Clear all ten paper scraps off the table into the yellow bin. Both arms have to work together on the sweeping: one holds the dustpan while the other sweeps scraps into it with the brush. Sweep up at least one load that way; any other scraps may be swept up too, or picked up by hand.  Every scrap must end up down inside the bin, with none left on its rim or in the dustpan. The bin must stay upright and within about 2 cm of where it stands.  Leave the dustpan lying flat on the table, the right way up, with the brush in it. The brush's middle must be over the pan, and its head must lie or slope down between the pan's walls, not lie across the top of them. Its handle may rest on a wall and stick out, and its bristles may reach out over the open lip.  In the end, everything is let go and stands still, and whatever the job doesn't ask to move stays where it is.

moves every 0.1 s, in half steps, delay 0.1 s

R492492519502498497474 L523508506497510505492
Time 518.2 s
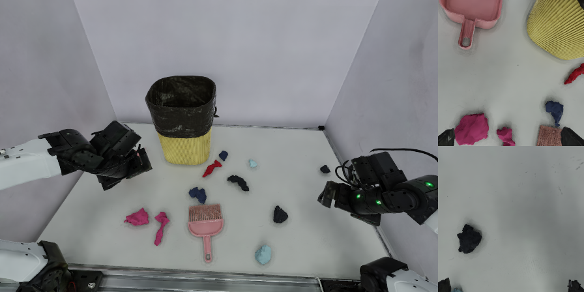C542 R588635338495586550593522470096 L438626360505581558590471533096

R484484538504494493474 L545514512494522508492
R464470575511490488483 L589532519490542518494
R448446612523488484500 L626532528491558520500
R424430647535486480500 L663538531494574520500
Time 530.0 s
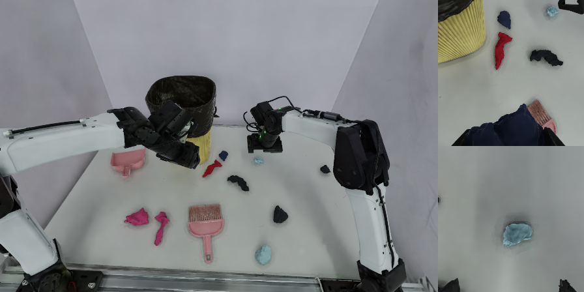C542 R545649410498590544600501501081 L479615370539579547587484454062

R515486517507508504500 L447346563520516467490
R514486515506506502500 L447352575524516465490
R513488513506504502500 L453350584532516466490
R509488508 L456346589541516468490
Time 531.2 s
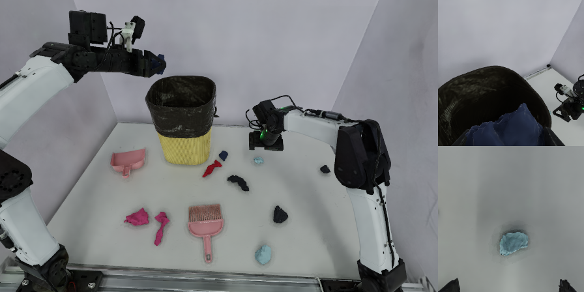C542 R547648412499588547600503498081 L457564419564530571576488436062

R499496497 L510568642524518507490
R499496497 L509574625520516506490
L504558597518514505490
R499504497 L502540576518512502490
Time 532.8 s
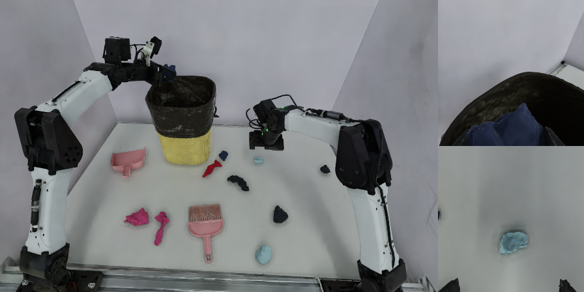C542 R547647412498588547600503498081 L458582444569527567570498428062

L501496498
hold
hold
hold
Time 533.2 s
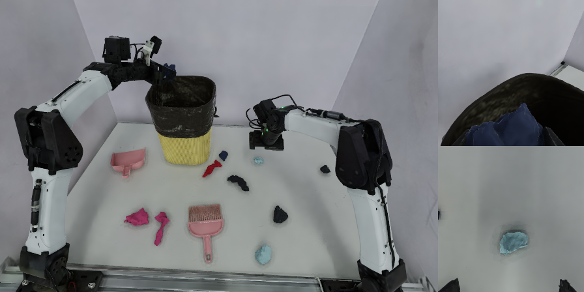C542 R547647412498588547600503498081 L458581444569526567570499428062

hold
R503520495494500498500 L501502498500500500535
R506538492491500496500 L501502498500500500535
R509568494487500494500 L501502498500500500532
R509596497483500493500
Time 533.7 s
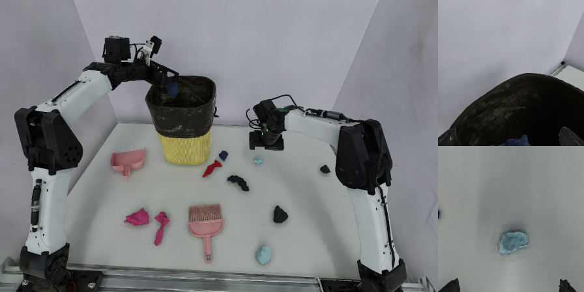C542 R547649411499589546600502498081 L458581444569526567570499428095

R508614510483500493500 L496498485498502503500
R507628522486500495500 L491496470497502508500
R507620529491500496500 L477494434493504514500
R505598535 L466488397490506522500
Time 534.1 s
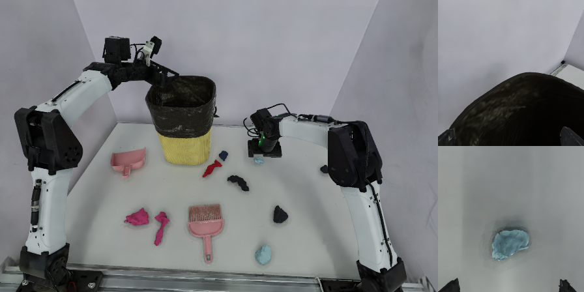C542 R548664412502591540600498499081 L457584441569531565569499428095

R505572532 L449482354489510531500
R503556528 L436478331491512538500
R501542523 L427512322487516544500
R502532518 L425552326483520549500
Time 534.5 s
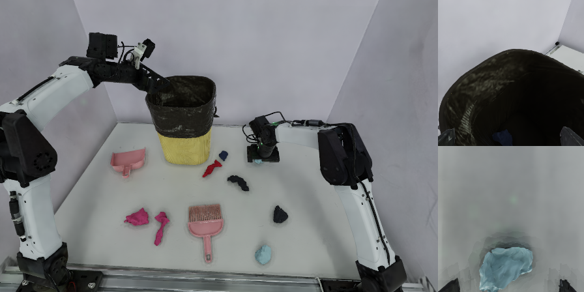C542 R548669414502591541600498499081 L450579421567541562566507425095

R502528516 L429602341477524555500
R503528514 L430636351475530558500
R504528512 L439656362476540561500
R504528512 L443662367477548562500
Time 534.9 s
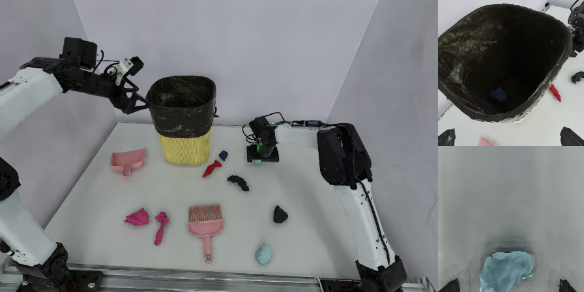C542 R548670415502591541600498499081 L439595398560564548550517415095

R502524511 L456666373478560560500
R500512507 L467668374479570559500
R497502505 L477666371478580553500
R496502499 L485664366479588549500
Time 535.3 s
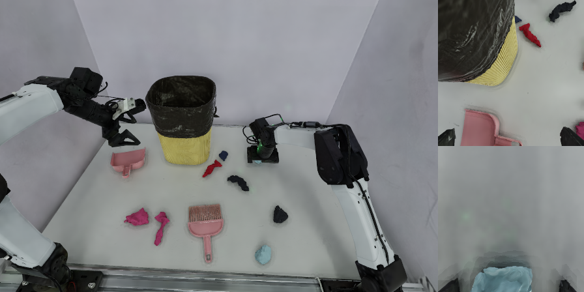C542 R549672416502591541600498498081 L435616385552581528522518404095

R497502498 L486656360477594540500
R497502498 L484654353475596534500
L474644354472590527500
L464632354471584521500
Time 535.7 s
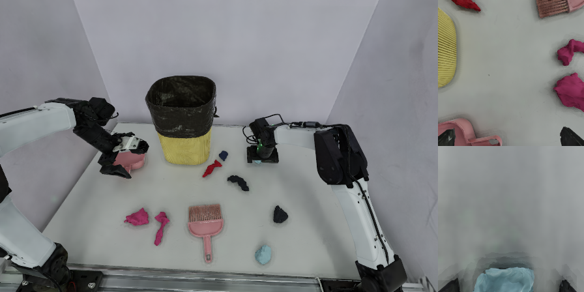C542 R548672416502591541600499498081 L433638368543590502479512403095

L466602373474568516500
L467578388478556511500
L477546419480538508500
L486526439482524505500
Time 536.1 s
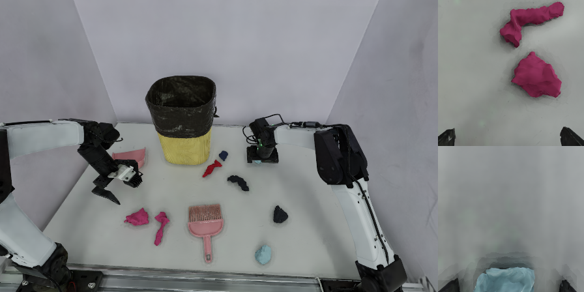C542 R548672416501591541600499498081 L429650355536592485453504412095

L492514456485514504500
L492512456482508505500
L492512456482506505500
L493512457481504504500
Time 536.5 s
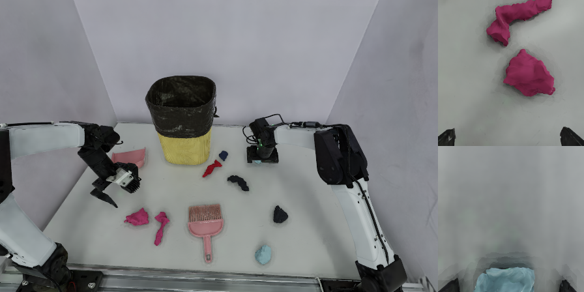C542 R548672416501591541600499498081 L428651355535593485449505414095

L494510459481504504500
L495506468485502504500
L499502477491502503500
L499500487
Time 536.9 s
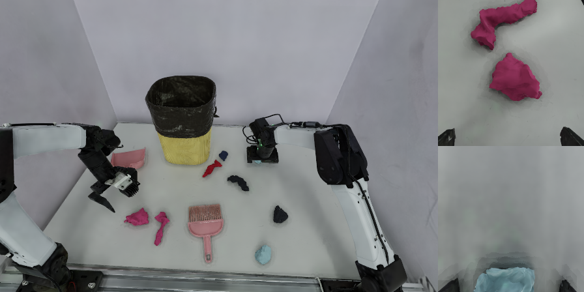C542 R548672416501591541600499498081 L428652350533592478447498415095

L501498496
hold
L501498503
L501498503
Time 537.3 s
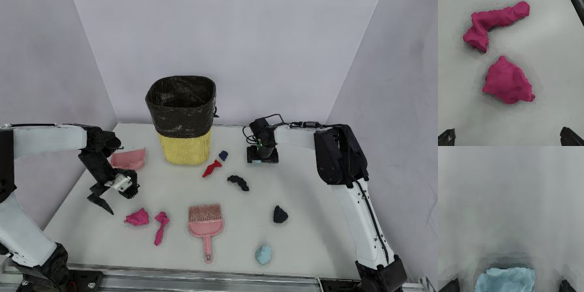C542 R548672416501591541600499498081 L428652349532592476447497415095

L501498503
L501498503
L501498503
L501498503
L501498503
L501498503
L503498499503484499500
L502500497503470499500
L507502490503444499500
L510502492503424499500
L513502492502408497500
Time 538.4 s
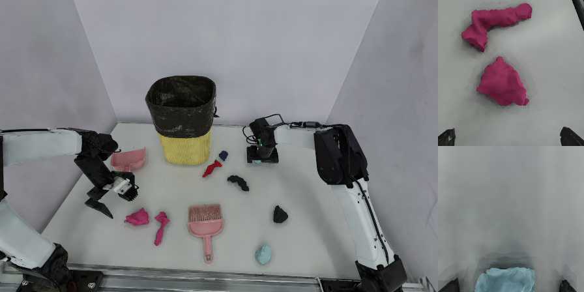C542 R548672416501591541600499498081 L427653344535593485467497406095

L518502498502398497500
L519502501503394495500
L519504504502390494500
L517510511503398495500
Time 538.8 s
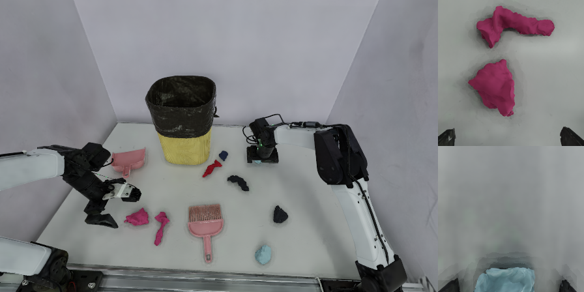C542 R548672416501591541600499498081 L428654339538593500506497400095

L515516520503406495500
L519532532503430495500
L523544540503448495500
L526550547505466496500
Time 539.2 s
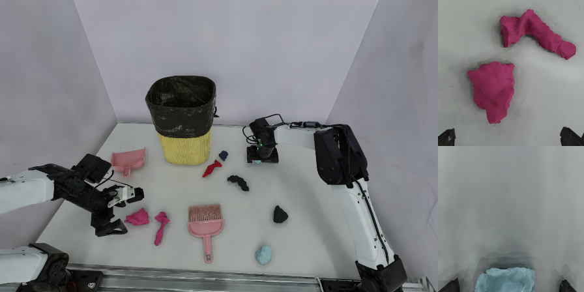C542 R548672416501591541600499498081 L430659338536593511539496408095

L529552549508478496500
L531548550511486495500
L532544549512490493500
L530534545512492493500
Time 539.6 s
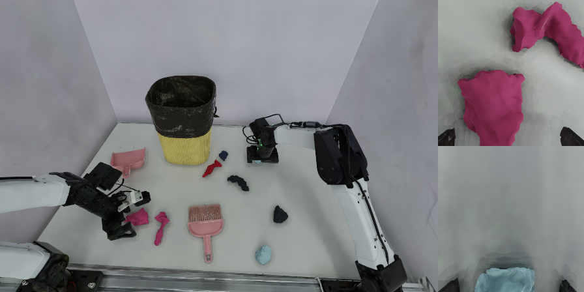C542 R548672416501591541600499498081 L433669340534594511545494411095

L527524542514494493500
L520510538513494495500
L500500500500500500500
L500500500
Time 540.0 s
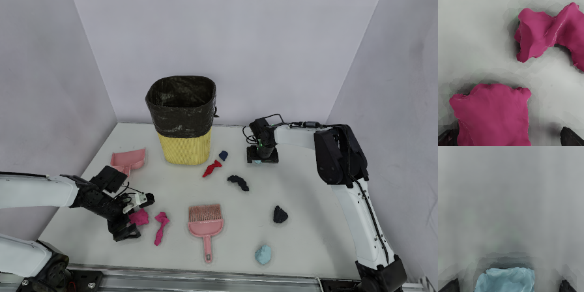C542 R548672416501591541600499498081 L434671341534593513546495411095

L496500495
hold
hold
L502500504
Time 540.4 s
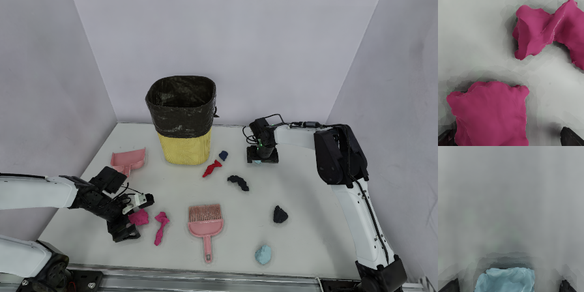C542 R548672416501591541600499498081 L434671340534593512546495411095

L502500504
L502500504
L502500504
L505496511
L509494516504498498500
L511494522505498496500
L516494530509496494500
L517498536509496494500
L519500537509496494500
L516498530508496496500
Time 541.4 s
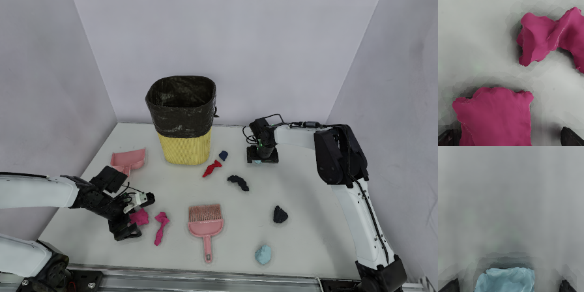C542 R548672416501591541600499498081 L435671342535593514545497411095

L511498522505496496500
L507498514
L505498513
L505498513
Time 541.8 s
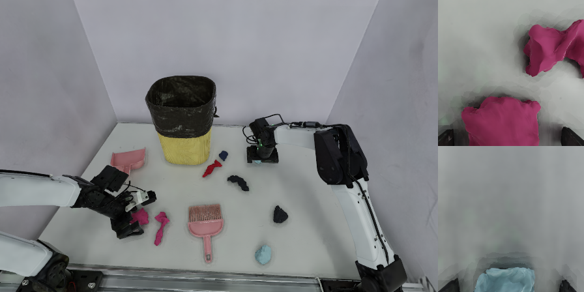C542 R548672416501591541600499498081 L436671343536592516546497411095

L505498513
L505498511
L504498508
L503498507
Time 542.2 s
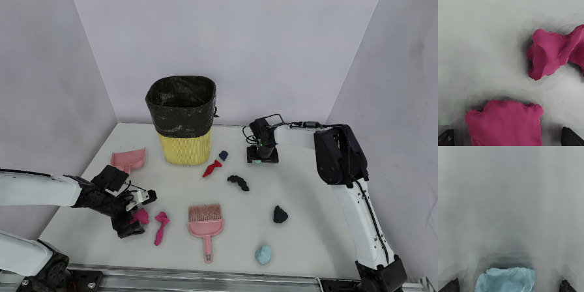C542 R548672416501591541600499498081 L436671344536592517546498411095

L501498506
L501498506
L502498504
L503498502
L501498503
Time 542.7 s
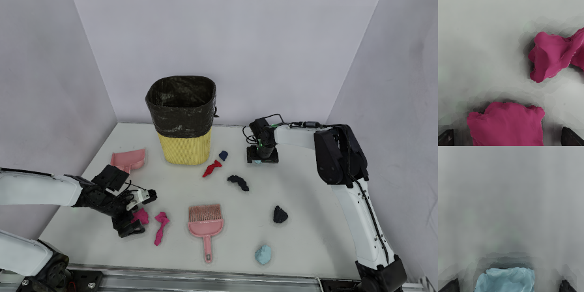C542 R548672416501591541600499498081 L436671345536592517547498412095

hold
hold
R501500498500500500460 L500498500500500500460
R501500498500500500460 L500498500500500500460
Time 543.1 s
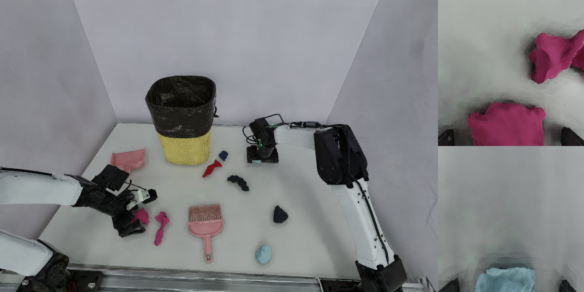C542 R548672416501591540600500498056 L436671345536592517547498412070

R501500498500500500460 L500498500500500500460
R502498501500500500460 L501498498500500500460
R502498501501500498462 L501496498500500500460
R502498501501500498462 L500496500500500500460
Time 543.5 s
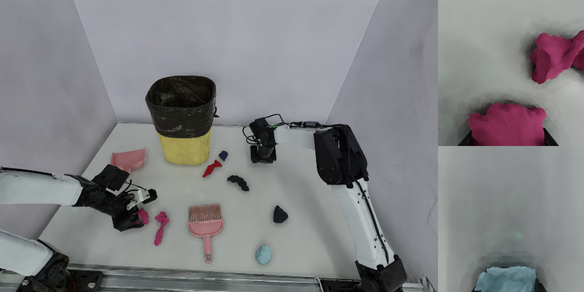C542 R548672416501592540600500498038 L436671345536592517547498412054

R503490499501500498462 L498490499500500500460
R503482499 L497482501
R502456494 L496458499
R501432491 L495434504
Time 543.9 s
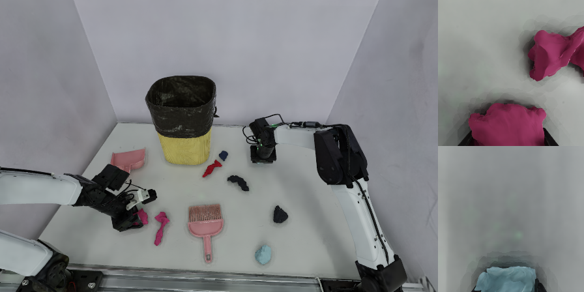C542 R548672416501592540600500498038 L436670344535592515547497412054

R495390497510496507490 L497402512505500496490
R488350507520494513490 L496382517506500495490
R465306530541486525490 L501368530506500492490
R444276544558480535490 L510362538506500492490
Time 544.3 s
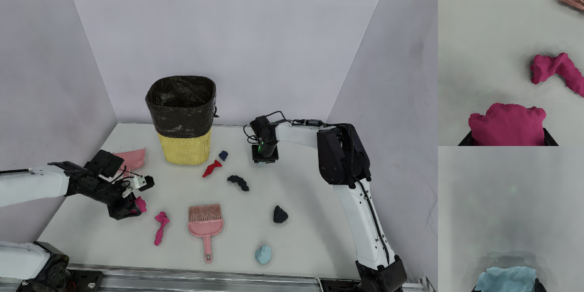C542 R549664414500592539600500500038 L437652350538590523549501413054

R423268549569472537490 L517356550508500488490
R410276550575468539490 L522352556509500487490
R394280542577466536490 L521352558508498484490
R386280529577464533490 L522350561508498484490
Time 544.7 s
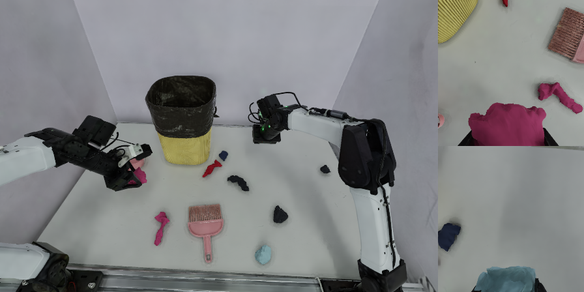C542 R540637420483577561599511513038 L441626361544584531551505414054

R388268516578466531490 L520350562510496482490
R396252504581468531490 L521350565510494482490
R407240490582470532490 L524356575509490480490
R416234477583470530490 L526360583509486477490
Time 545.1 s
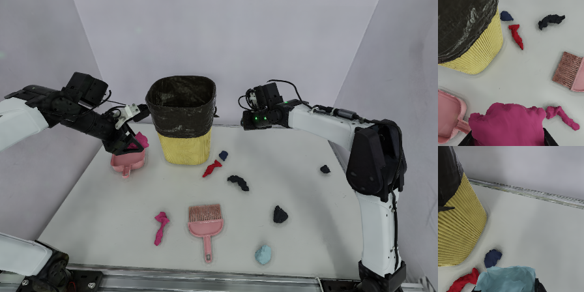C542 R524611421465553577593514533038 L445597375551576541555509417054

R423236464583470530490 L529372600506482473490
R426242457583470527490 L530382612506480470490
R415270464578468524490 L533398629505478465490
R405296476571468520490 L534410639507476461490
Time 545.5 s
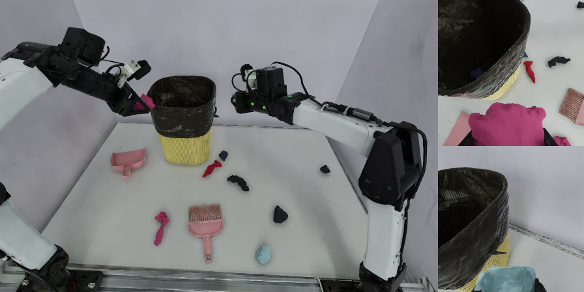C542 R514589417453530583588509546038 L450579391556567550562506422054

R381342501561468517490 L531432650509478458490
R359386523549470517490 L530444658514480454490
R352460530533474513490 L525474669522488454490
R354514526519476508490 L526488679532492456490
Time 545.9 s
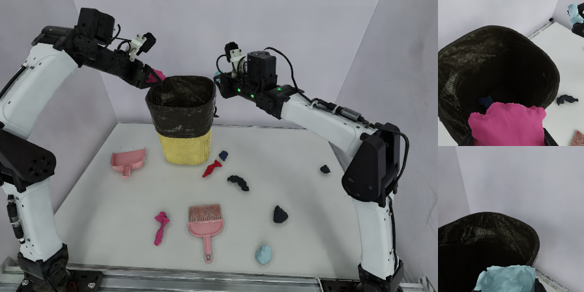C542 R495576421442510581581502559038 L455574414561555558571496429054

R384518511513480506490 L519510670538498463490
R413496499512484508490 L519516660543502469490
R453462487512488511490 L514510625544506474490
R480432484515492513490 L510510599540506481490
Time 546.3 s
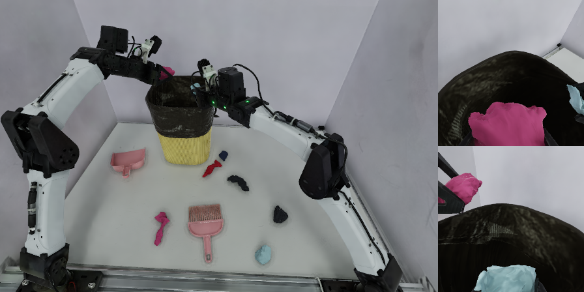C542 R479588425437513576577500564038 L458583439566539564571493430054

R491436482514492512490 L504498561531506487490
R492436483514494512490 L501482537526504491490
R492434483513494513490 L499476519519504494490
R494434484513494513490 L498480513515502496490
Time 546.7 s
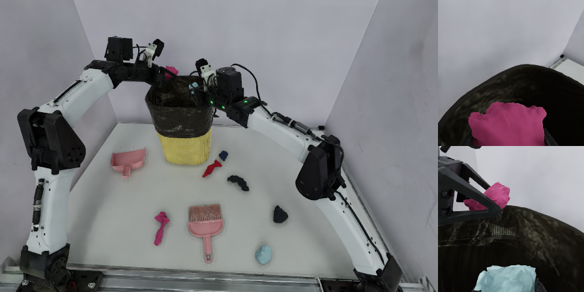C542 R479589425437513576577500564038 L459584443569531566570496429054

R493436486513494513490 L495488511511502495490
R495440487514494512490 L495492511509500497490
R498450489512496511490 L493494510508500498490
R500466493507498507490 L496494507506500499490
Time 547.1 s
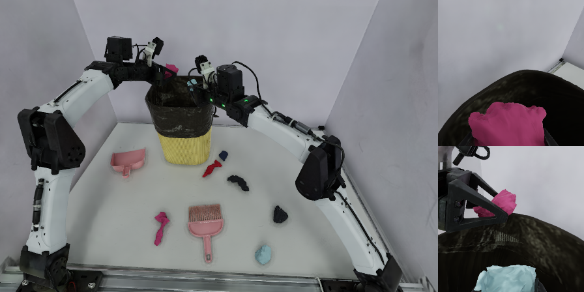C542 R478584423434507575575500566038 L459583445569529566569497428054

R503476495 L498490503
R505486496 L500494500
R505488496
R507488497
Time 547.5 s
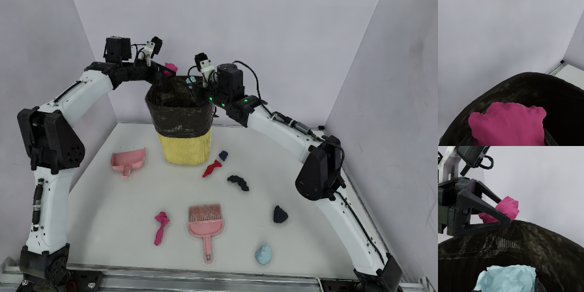C542 R477582423434505575575500567038 L458582445570527566569498428054

R507490497
R504496498
R502506501
R499516504
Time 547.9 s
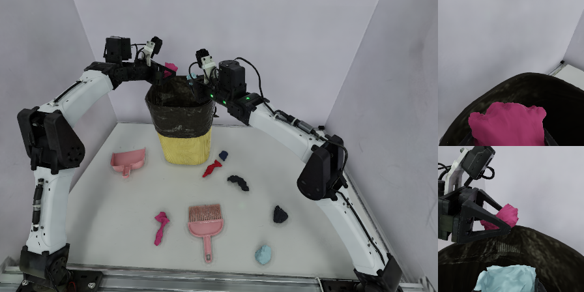C542 R478578422433503575575500567038 L458582445570527566569498428054

R498522506
R498522506
R497522505497500498540 L500500500500500500532
R498520503497500498540 L500500500500500500532
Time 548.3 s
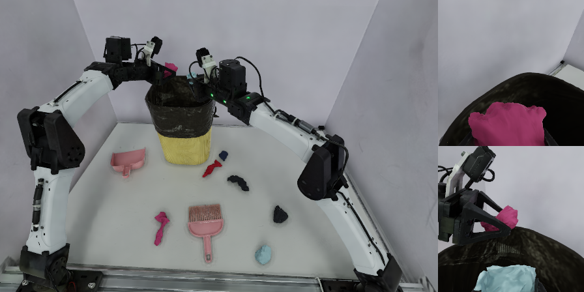C542 R478578422433503575575500567039 L458582445570527566569498428054

R498520503497500498538 L500500500500500500530
R498514503497500498505
R513510506493504496500 L514498490497500498500
R527514511487506494500 L528498480494500498500
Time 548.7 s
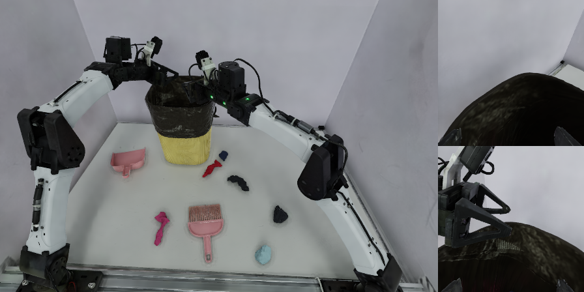C542 R478580422434505575575500567077 L458582445570527566569498428084

R563522514476514486500 L559492453487500494500
R595524516465520481500 L586486428478500490500
R645506514459530479500 L618470387471500485500
R685484512456538480500 L633446358469500481500
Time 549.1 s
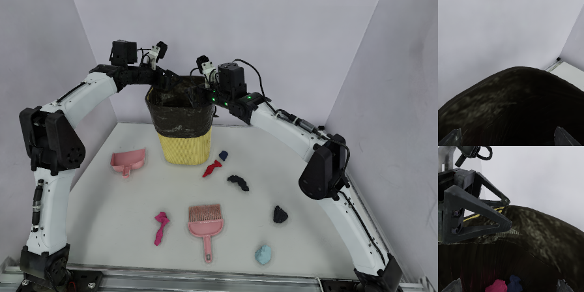C542 R484588423437522575577503564077 L468586439571532562568490428084

R699454502466540486500 L619442336464498482500
R694440492474540492500 L600450331461494483500
R664464483481534492500 L581480330452492489500
R634494480486528493500 L569512331446488495500
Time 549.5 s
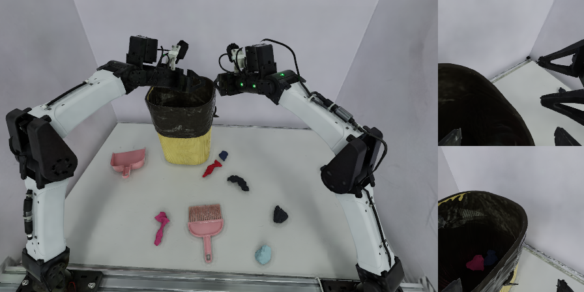C542 R514577423454534582588507547077 L490579410577537552563470428084

R594558479481518485500 L560544333443486505500
R566604482477512480500 L552570335443484512500
R540634481474506478500 L542592342448484523500
R524650475472504474500 L535608349451482532500
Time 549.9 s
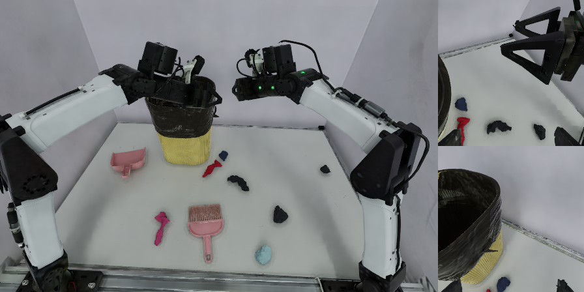C542 R522591418460549578590505543077 L500587387574551543565457437084

R519650465470502473500 L527622361460480541500
R514642454470498473500 L525632367467480548500
R514636440469498471500 L524638372477482555500
R512634426465496469500 L529642379486484560500
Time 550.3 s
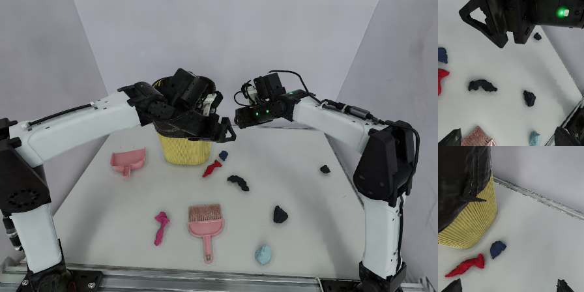C542 R525618412468567566591502542077 L508603364562571534574460446084

R516636409462496467500 L537652385492488562500
R524638400459496467500 L545650388499490562500
R530636388459502467500 L554622389506490552500
R534626378458506469500 L562598387511492541500
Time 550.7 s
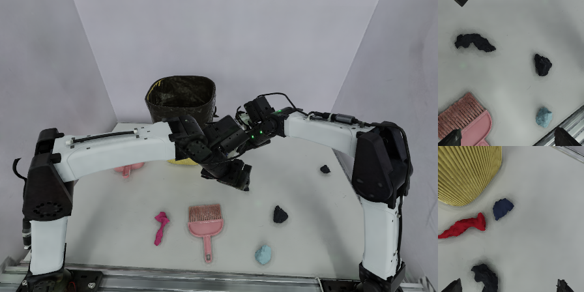C542 R526641397476583550589498546077 L518627344539588528582481447084

R527594378466514479500 L564586384512492532500
R519564383475522488500 L564588381511492527500
R514528408485528497500 L554586385510492521500
R506504431495532504500 L545582388509492518500
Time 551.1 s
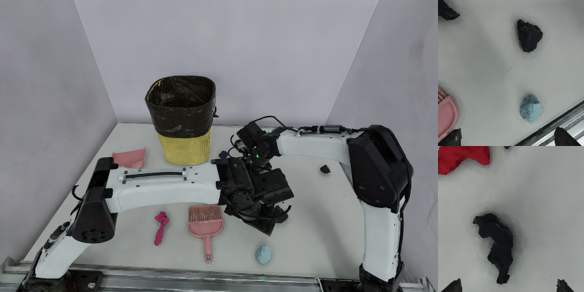C542 R528655378485592536590498543077 L533642323529591529583491444084

R506494466501526503500 L523566409509490516500
R510496485502520501500 L513548431509490511500
R512498501502512497500 L492526466508490510500
R513500502502508497500 L486506488509492508500
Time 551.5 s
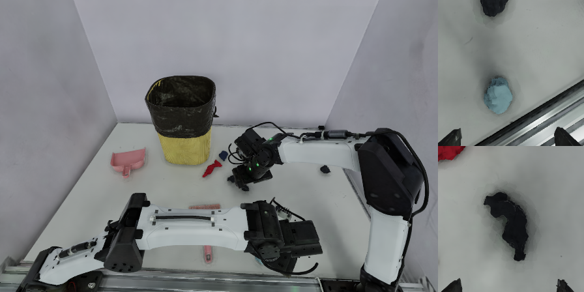C542 R527654374485592537594502534077 L539652308525592529583495445084

R514500500502506494500 L484496506510492507500
R514500500502506494500 L487494508509494504500
R513500499502504494500 L484500509510494507500
R511500498 L483504508510496507500
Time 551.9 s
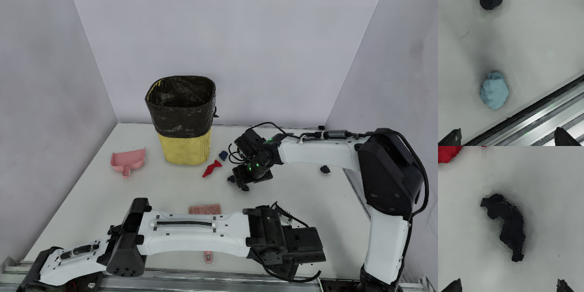C542 R528654375487592538595501532077 L539651308525592530584494446084

R508502496 L484504506507496507500
R505500496 L491504503507498504500
R503500495 L492504502
R501502496 L497504501
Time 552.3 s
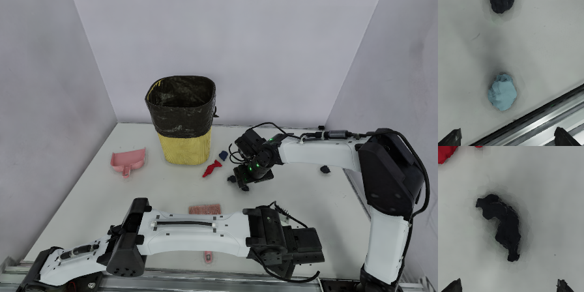C542 R529654375488591539595499532077 L537651310522591534585498448084

L498504499
L499504497
L501504496
L501504496
